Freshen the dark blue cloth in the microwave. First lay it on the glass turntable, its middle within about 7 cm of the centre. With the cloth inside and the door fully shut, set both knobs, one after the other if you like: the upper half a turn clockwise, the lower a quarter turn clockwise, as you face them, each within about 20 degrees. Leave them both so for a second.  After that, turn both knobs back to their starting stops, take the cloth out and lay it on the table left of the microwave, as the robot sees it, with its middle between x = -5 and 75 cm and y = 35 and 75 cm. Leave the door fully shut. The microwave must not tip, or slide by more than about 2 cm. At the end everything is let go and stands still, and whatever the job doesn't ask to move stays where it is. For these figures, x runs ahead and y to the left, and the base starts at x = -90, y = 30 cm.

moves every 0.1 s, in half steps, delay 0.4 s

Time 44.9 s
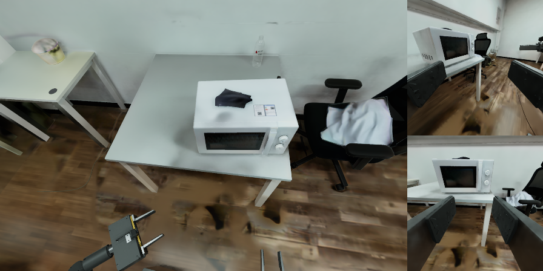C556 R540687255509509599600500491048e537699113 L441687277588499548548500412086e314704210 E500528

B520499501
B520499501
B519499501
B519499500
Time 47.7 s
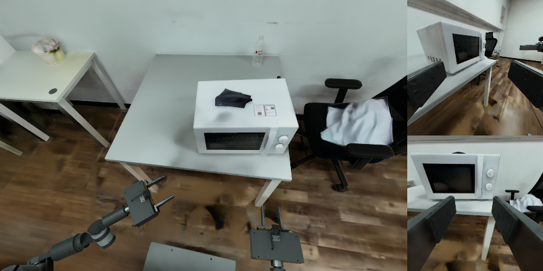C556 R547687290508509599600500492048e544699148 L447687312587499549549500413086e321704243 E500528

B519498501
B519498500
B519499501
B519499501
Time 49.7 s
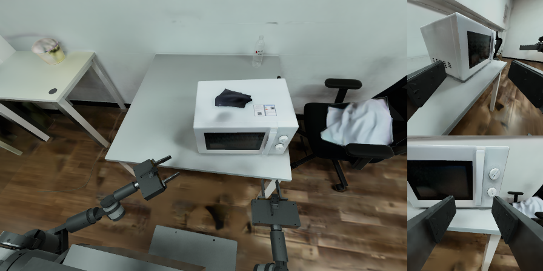C556 R551687316507509599600500493048e550699174 L451687337587499550550500413086e326704267 E500528

B520499501
B520499501
B520499501
B519499501
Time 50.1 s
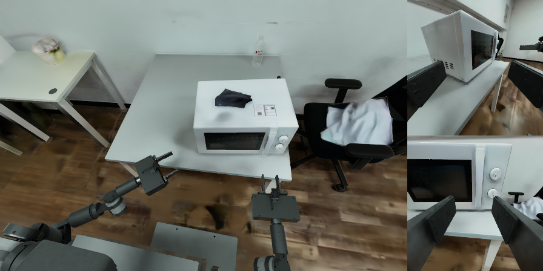C556 R552687321507509599600500493048e551699179 L452687342587499550550500413086e327704272 E500528

B519499501
B519498501
B514499500
B510499500
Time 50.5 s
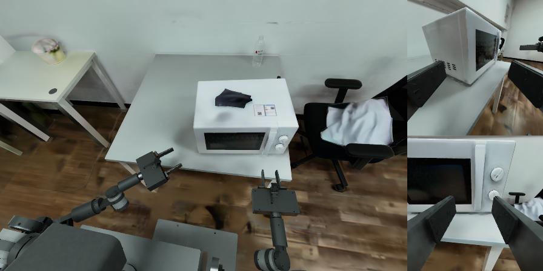C556 R553687326507509599600500493048e552699184 L453687347587499550550500413086e328704277 E500528

B505499500
hold
hold
hold
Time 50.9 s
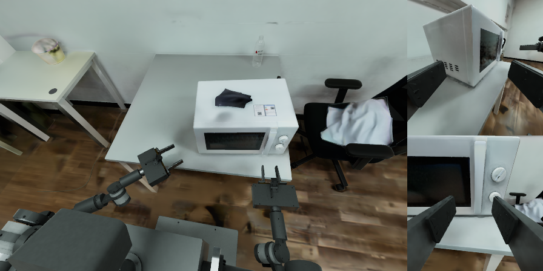C556 R553687331507509599600500493048e553699189 L453687352587499550550500413086e328704281 E500528

R507528529484500503500
R514558558470498503500
R516564570465496500500
R516562570464496500500
R516550566472498501500
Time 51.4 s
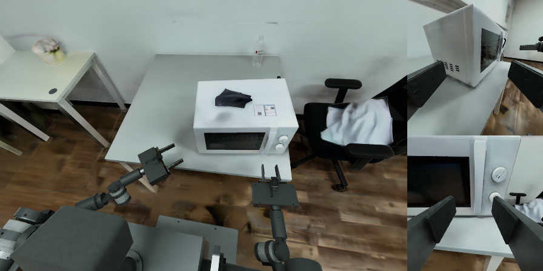C556 R554689333507511599600500493048e555700192 L454687352587499550550500413086e329704282 E500528

R513540563480498501500
R507524550488498502500
R503508540
R502506536
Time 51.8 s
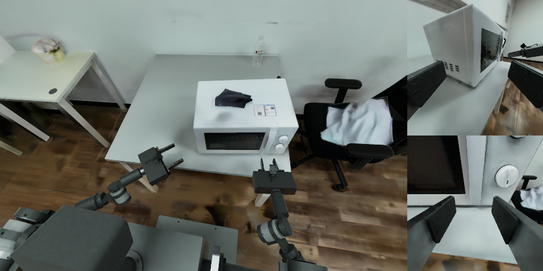C556 R557702346505535593600500494048e574703215 L454687352587499550550500413086e329704282 E500528

R502506536
R500504522
R499500506
R500498500500500500494
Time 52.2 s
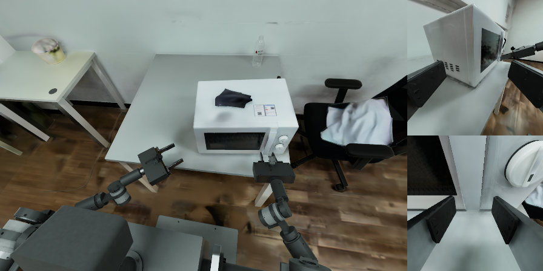C556 R559707356504542591600501495048e578702228 L453687352587499550550500413086e329704282 E500528

R500498500500500500494
R498500500500500500488
R500500500500500500488
R500500500500500500488
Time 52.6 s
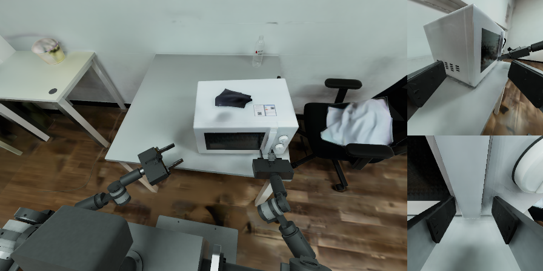C556 R559709360504542590600501495046e577703232 L453687352587499550550500413086e328704282 E500528

R500498500500500500488
R500498500500500500488
R500500500500500500488
R500500500500500500494
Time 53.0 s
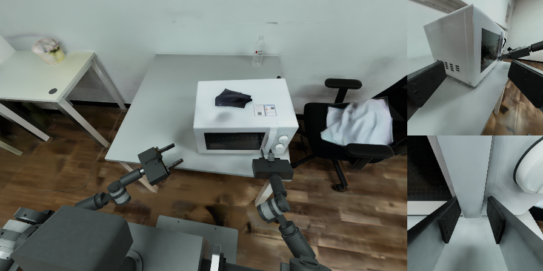C556 R559708360504542591600501495032e577703232 L453687352587499550550500413086e328704282 E500528

R500500500500500500494
R500498500500500500494
R500498500500500500504
hold
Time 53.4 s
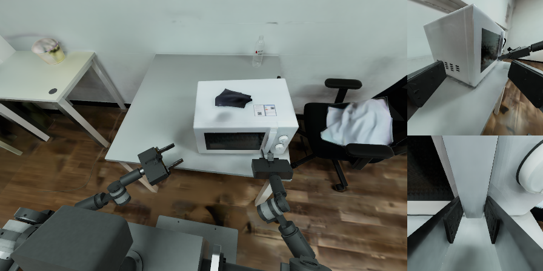C556 R558708360504542591600501496027e577703232 L453687352586499550550500414086e328704282 E500528

hold
R498500490500504500500
R497500480500506500500
R494500463500514500500
R489500447500520500500
R480500430500524500500
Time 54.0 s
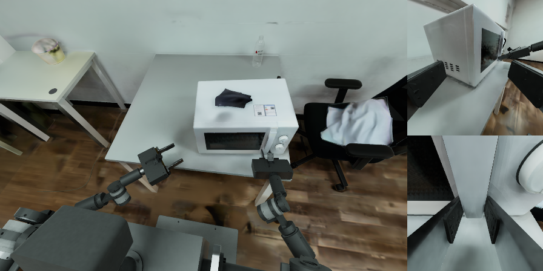C556 R558708360504542590600501495027e576703231 L453687352586499550550500414086e328704282 E500528

R476500419500528500500
R467500412500532500500
R462500411500532500500
R460500422500528500500
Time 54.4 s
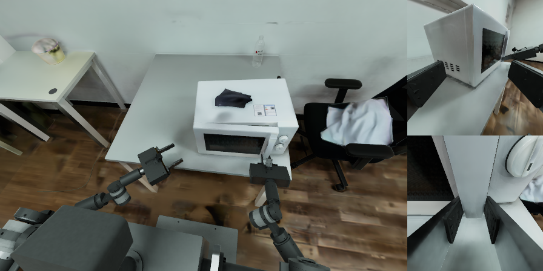C556 R557708351515542589599500484027e567706226 L453687352586499550550500414086e328704282 E500528

R460500432500526500500e416490462
R469500453500520500500e441490478
R478500469500512500500
R489498486500506500520
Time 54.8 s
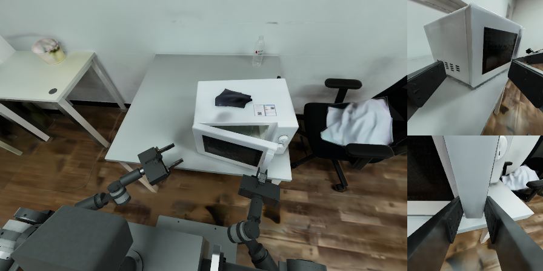C556 R550708334535542584592500462027e549708215 L453687352586499550550500414086e328704282 E500528

R497498496500502500520
R500498500500500500508
hold
hold
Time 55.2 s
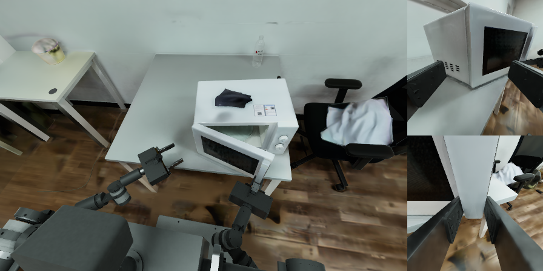C556 R545708324545542579587500451033e538707210 L453687352587499550550500413086e329704282 E500528

hold
R488504480500486500500
R478508457500474500500
R503512449500458500500
R532512450502444500500
R557512452502438500500e727318390 Le519464456
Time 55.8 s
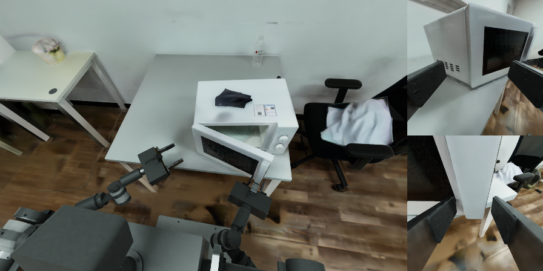C556 R544708324544542580588500452046e538705207 L453687352586499550550500414086e329704282 E500528

R564510458500430498500e779314449 Le515468467
R573504499497430494500e736346511 Le507480484
R569500533495440495500 L498508500
R556492565497458496500 L500514500
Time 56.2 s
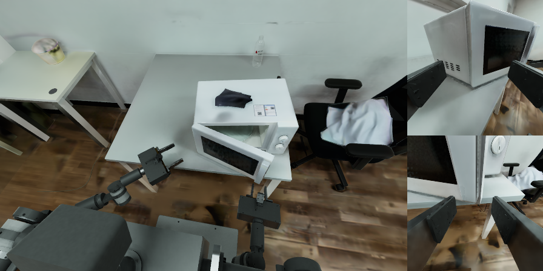C556 R544710316523539589597501475046e546694184 L453688353586500550550500414086e329703281 E500528

R547490583497468496500 L500514500
R516492593500474498500 L500510500
R488492595500478498500 L500506500
R453494555500478500500
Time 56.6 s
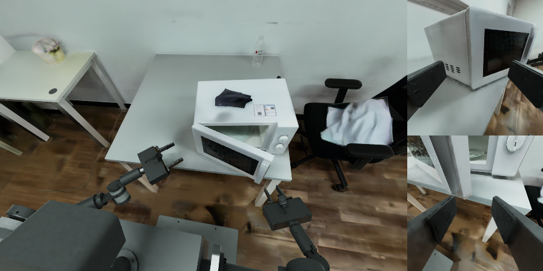C556 R559712317477541589597501524046e595664186 L454686353586499550550501414086e331699278 E500528

R432494518502480498500
R425500468500482500500
R432498437500486500500
R435502428500488500500
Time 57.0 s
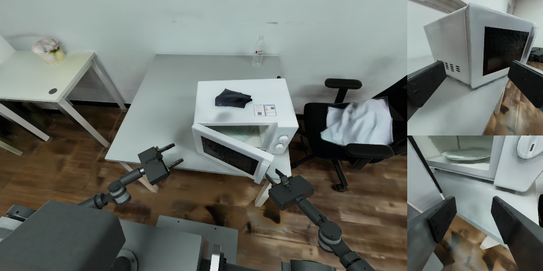C556 R560711334462542582591501542046e609661206 L453687353586499550550501414086e331699277 E500528

R431502431500488500500
R428502435500488500500
R427504440500488500500
R426502448500488500500
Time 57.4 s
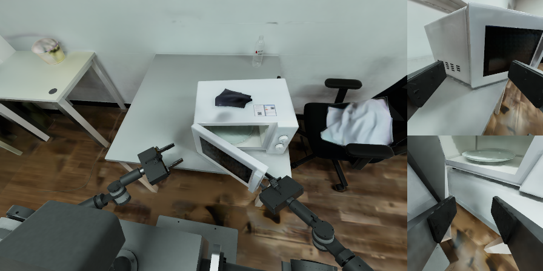C556 R546711327452542577585500553046e609661208 L453687353586500551551501414086e331699276 E500528

R427500454500490500500
R430500459500490500500
R433500463500490500500
R433500467500490500500
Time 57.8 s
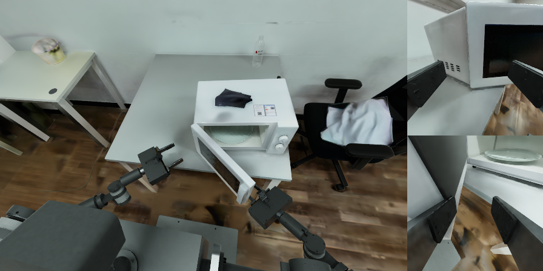C556 R530711314445542572580500560046e608661203 L453687353586500550550501414086e331699276 E500528

R431500467500490500500
R462500482
R491498495
hold
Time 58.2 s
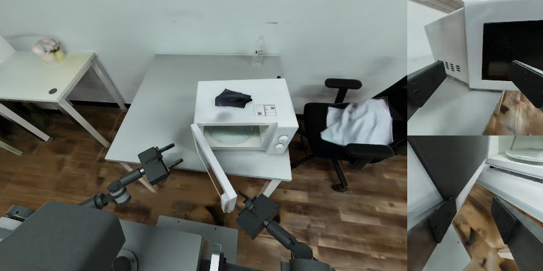C556 R517712306441542569576501565046e608662206 L453687353586500550550501414086e331699277 E500528

hold
hold
hold
R527482540505524503500
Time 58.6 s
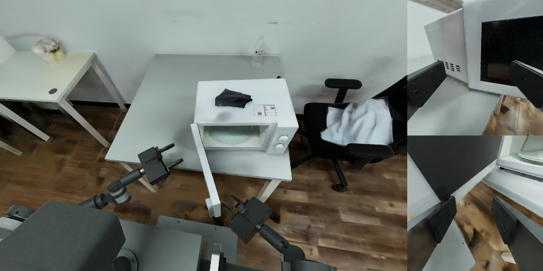C556 R508712302437542566573500569046e608663210 L453687353586500550550501414086e331699277 E500528

R554464580509546507500
R562458591512552508500
R562456591512552508500
R552446590510544510500e425582499
R544438590509534515500e435572525
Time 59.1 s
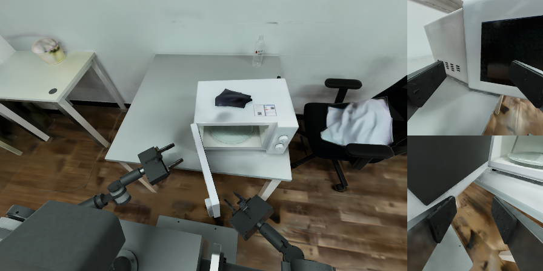C556 R513709308445539574580499560046e605666209 L453687353586500550550501414086e331699277 E500528

R534428588508522523500
R525420587510512523500
R517416584510504525500
R512412581511498527500
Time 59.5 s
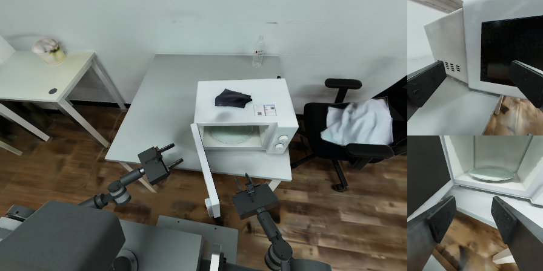C556 R525699327471529591596501529046e594681208 L453687353586500550550501414086e331699277 E500528

R515404573508496523494
R518400566505496517494
R521394549498498511488
R525388536494500503488
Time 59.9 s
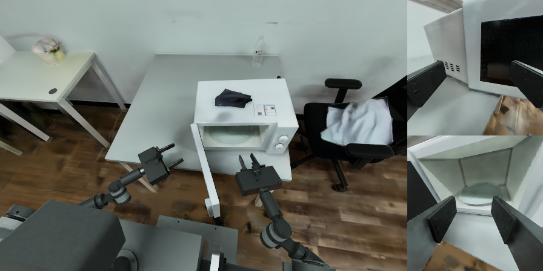C556 R530685343475520595596514522046e591687219 L454687353586500550550501414086e331699277 E500528

R533392539493500493488e507462588
R538398542490502490488e506450594
R541428560495502485488
R555452580501504473488
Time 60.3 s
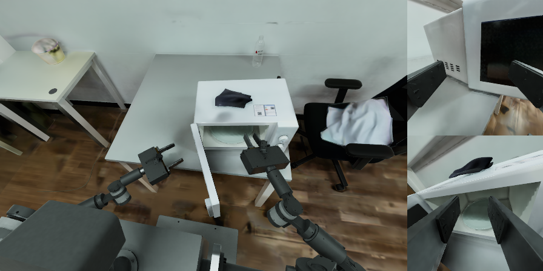C556 R534662358471514595593528524034e598679240 L454688353586500550550501414086e331699277 E500528

R558476589503506469489
R557484594504506467492
R532494553501502482494e487490531
R506494513502500498495e488508510
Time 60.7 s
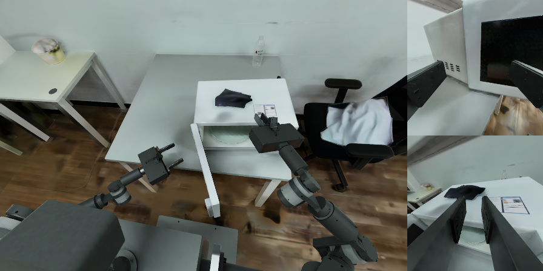C556 R543644369474521594596518522017e601668256 L454687353586500550550500414086e331699276 E500528

hold
hold
hold
R500500500500500500504
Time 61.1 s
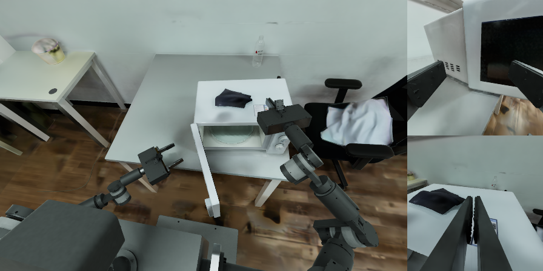C556 R552642383481524595598500519001e601661265 L453687353586500550550500414086e331699276 E500528

R491514542500490500500
R484528582502480500500
R482532584502480502500
R485530576502486502500
R479530554500492502500
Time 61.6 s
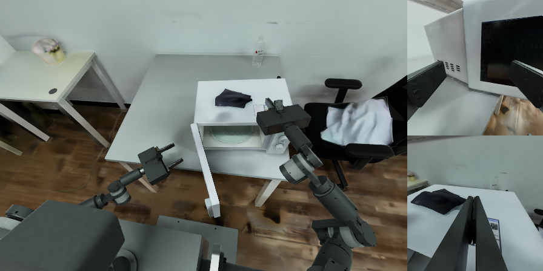C556 R552643385480523595598501521000e600661266 L453687353586500550550500414086e331699276 E500528

R474530537
R455518510500496500500
R443504490500494500500e493500507
R441500476e498502500
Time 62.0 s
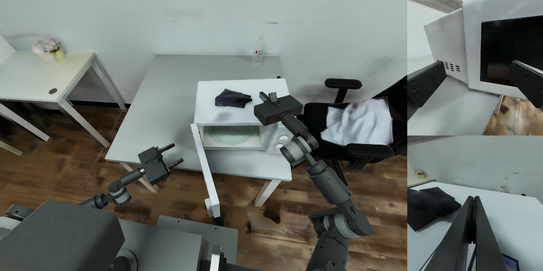C556 R549650401469522592595501532000e597658271 L454687353586500550550500414086e331699276 E500528

R446500469502496498500
R449500462502494498500
R450500458
R452500458500498500500
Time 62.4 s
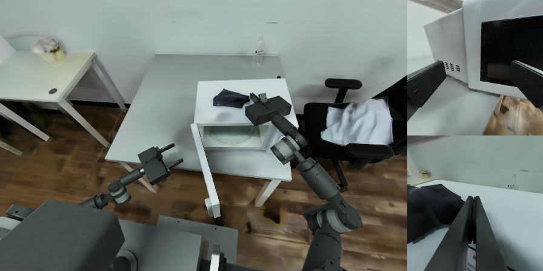C556 R539653403465522591594502535000e593660275 L454687353586500550550500414086e331699276 E500528

R452500460500496500500
R451500462
R451500464e466536502
R472486458e479528496
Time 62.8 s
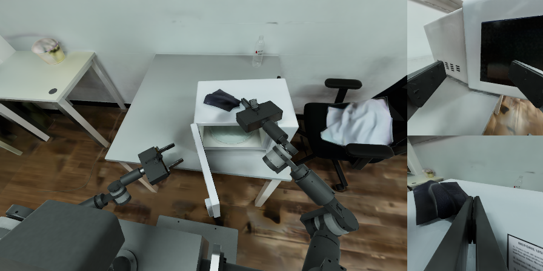C556 R528653395463522590593500538000e592663274 L453687353586500550550500414086e331699276 E500528

R493474450
R510466439496504499528
R516460430493506497528
R513462421491508495540
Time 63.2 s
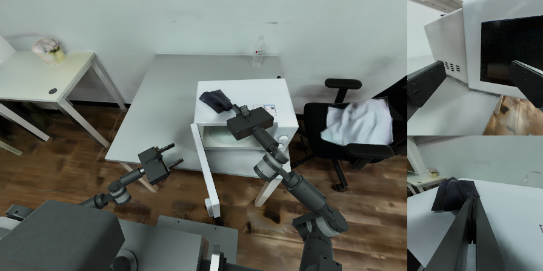C556 R518652386461522590592500539000e588668273 L453687353586500550550500414086e331699276 E500528

R508468415487512496540e480492526
R504480451491508497538e476502523
R498492488498500500521
R500500500500500500505
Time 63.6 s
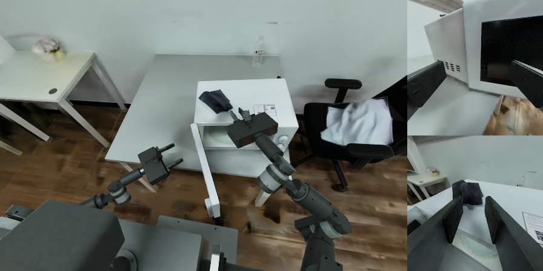C556 R519645373464526590593501537038e590667273 L453687353586500550550500414086e331699276 E500528

hold
hold
hold
hold
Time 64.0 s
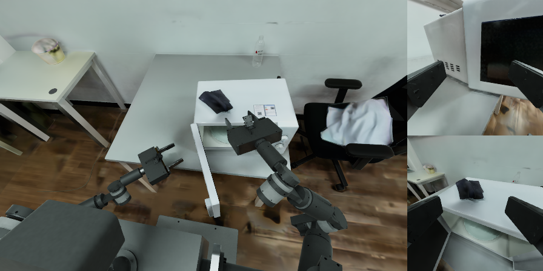C556 R520642364468530590594501533086e588666275 L453687353586500550550500414086e331699276 E500528

R485504533500492500500
R473508564500486498500
R468508573498484500500
R466506573498484500500e469494530
R466506571500484500500e467490530
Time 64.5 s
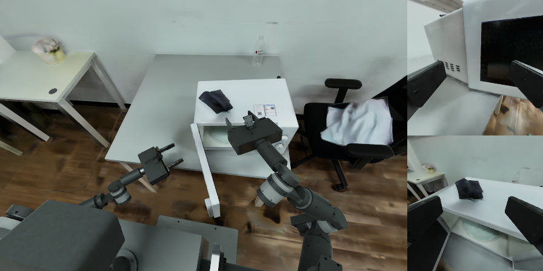C556 R520642365468531590594501534086e587666276 L453687353586500550550500414086e331699276 E500528

R463508569498486500500
R472514558498490500500
R474516547500494500500
R478522538
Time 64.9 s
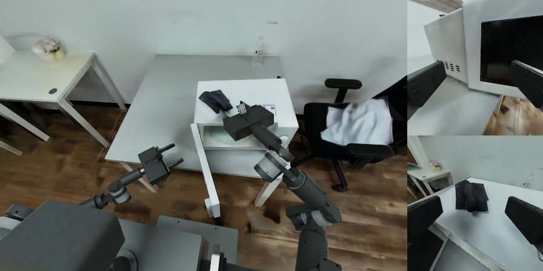C556 R514644380458532585590500544086e584664280 L454687353586500550550500414086e331699276 E500528

R479522532e495486509
R489514516e505486503
hold
hold
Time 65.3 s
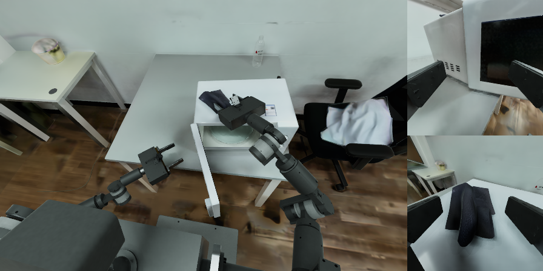C556 R509647391453532582587501549086e579661285 L454687353586500550550500414086e331699276 E500528

hold
hold
R500502500
R500504500
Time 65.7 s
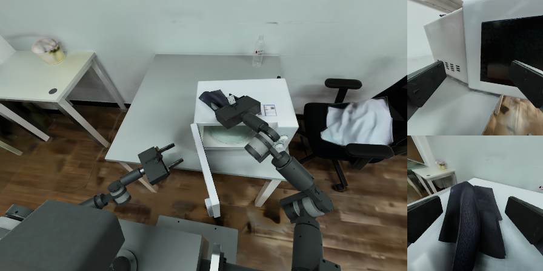C556 R505650395453532582587500550086e578660286 L453687353586500550550500414086e331699276 E500528

R500506500
R500506500
R500506500e514490498
Re516486497
R502504502
R500504500
R500506500
R500506500
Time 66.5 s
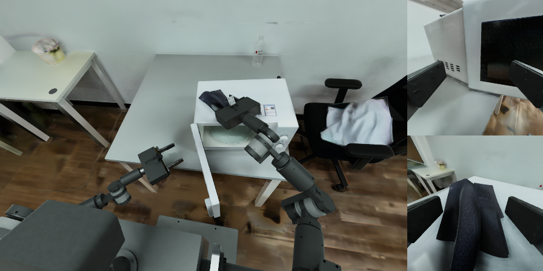C556 R506652396453532582587501550086e579659286 L453687353586500550550500414086e331699276 E500528

R500506500
hold
R500504500e508492499
R500506500e510492498
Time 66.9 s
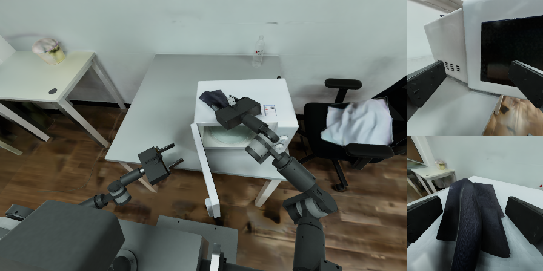C556 R506652396453532582587501550086e580659286 L453687353586500550550500414086e331699276 E500528

R500506500
R500506500
R500506500
R500506500
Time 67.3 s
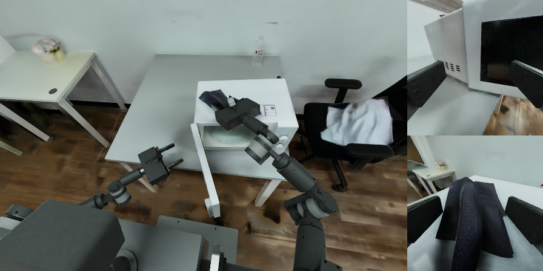C556 R505653395452532582587501550086e581659285 L453687353586500550550500414086e331699276 E500528

R500506500
R500506500
R500500500
R500500500
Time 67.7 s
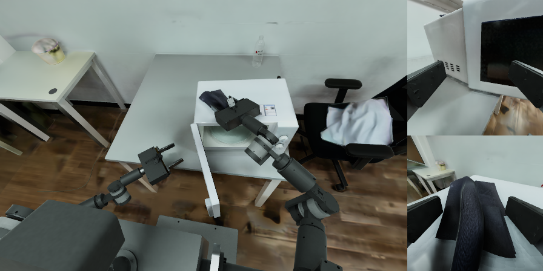C556 R505654395452531582587501550086e581659285 L453687353586500550550500414086e331699276 E500528

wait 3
R500500500500500500494
R500500500500500500494
R500500500500500500488
R500500500500500500488
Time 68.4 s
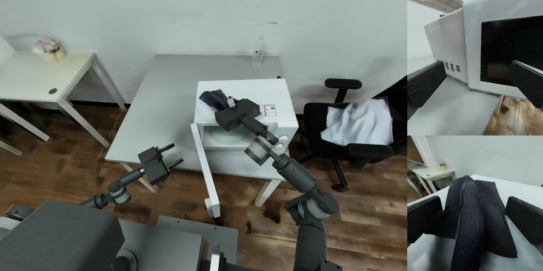C556 R505654395452531582587501550086e581659285 L453687353586500550550500414086e331699276 E500528

R500500500500500500488
R500500500500500500488
R500500500500500502488
R500500500500500502488
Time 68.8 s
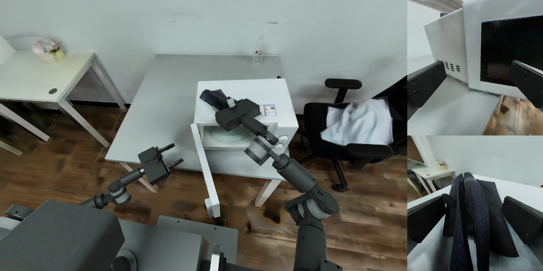C556 R505654395452531582586500550074e581659285 L453687353586500550550500414086e331699276 E500528

R500500500500500500488
R500498500500500500488
R500498500500500500488
R500500500500500500488
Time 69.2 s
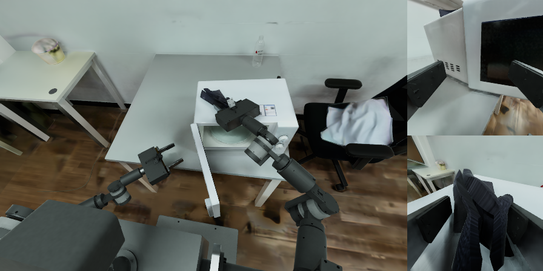C556 R505654395452531582586500550058e581659285 L453687353586500550550500414086e331699276 E500528

R500500500500500500488
R500500500500500500488
R500500500500500500488
R500500500500500500494
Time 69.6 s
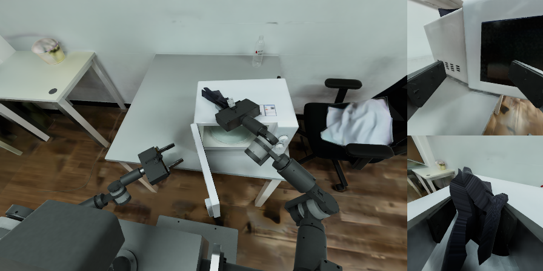C556 R505654395452531582586500550047e581659285 L453687353586500550550500414086e331699276 E500528

R500500500500500500494
R499478496500500500494
R501456492500500500504
R506452475
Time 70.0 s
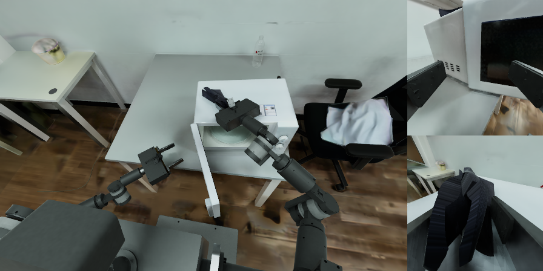C556 R505654396452531582586500550043e581659285 L453687353586500550550500414086e331699276 E500528

R511458459500500500504
R517472446
R518480440500500498504
R512490465e506518487
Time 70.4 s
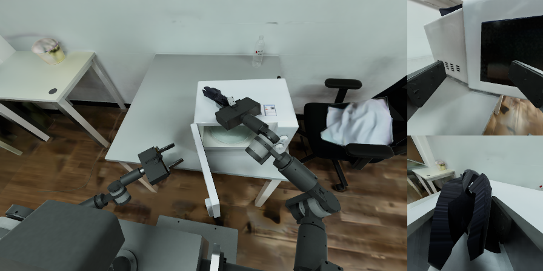C556 R505651395453532582587501550040e582657286 L453687353586500550550500414086e331699276 E500528

R505496493e493516497
hold
hold
hold
